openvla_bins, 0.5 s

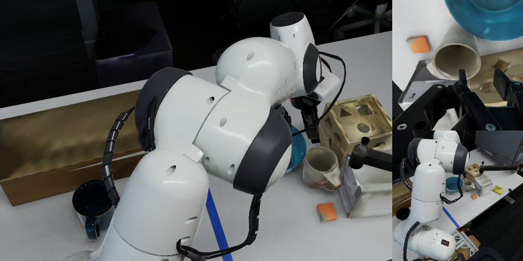R 297 6 1224, 32 68 66, 9 -71 69, 40. Camera 1129, 0 -62 -79

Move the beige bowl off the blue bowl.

128 128 128 128 129 128 114
